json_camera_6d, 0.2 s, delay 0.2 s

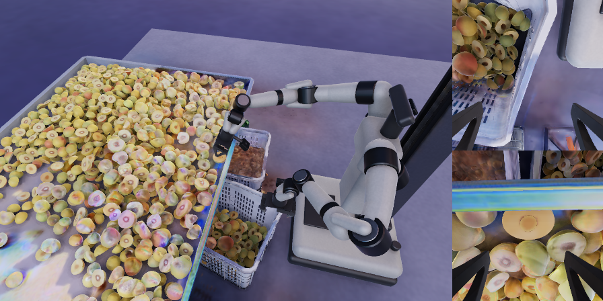R -29 -8 1253, -32 58 75, -25 71 -66, 74. L 205 256 1139, 0 68 73, 98 16 -15, 89. Camera 1399, 1 -68 -74
{"right": {"position": [-0.029, -0.008, 1.253], "rotation": [0.913, 0.399, 0.078, -0.254, 0.711, -0.656], "gripper": 0.074}, "left": {"position": [0.205, 0.256, 1.139], "rotation": [0.222, -0.716, 0.662, 0.975, 0.165, -0.148], "gripper": 0.089}}

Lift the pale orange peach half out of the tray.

{"right": {"position": [-0.032, 0.014, 1.275], "rotation": [0.919, 0.389, 0.063, -0.253, 0.706, -0.661], "gripper": 0.074}, "left": {"position": [0.205, 0.256, 1.139], "rotation": [0.222, -0.716, 0.662, 0.975, 0.165, -0.148], "gripper": 0.089}}
